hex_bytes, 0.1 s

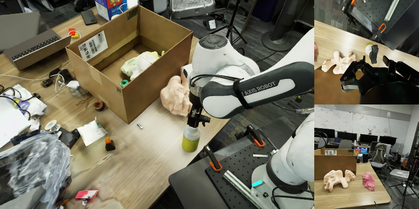R 143 722 471, 1 100 -1, -42 -1 -91, 65. Camera 952, 0 81 59, 100 0 0

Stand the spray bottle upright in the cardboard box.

8007FF8077F780D7FFB46
